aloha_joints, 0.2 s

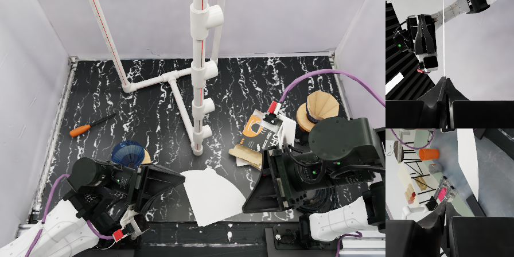R joints 86 74 127 -90 -1 65, -22 -66 465, 5 81 -59, 40 -56 -73, 0. L joints -45 33 28 27 66 101, 46 65 385, -37 -91 16, 42 -32 -85, 0. Camera -171 20 976, 50 2 -86, 1 -100 -2
[-0.783, 0.583, 0.494, 0.465, 1.155, 1.754, 0.00, 1.499, 1.283, 2.219, -1.565, -0.021, 1.138, 0.00]

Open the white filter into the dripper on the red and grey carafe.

[-0.788, 0.578, 0.495, 0.465, 1.146, 1.752, 0.00, 1.551, 1.255, 2.217, -1.517, 0.064, 1.220, 0.00]
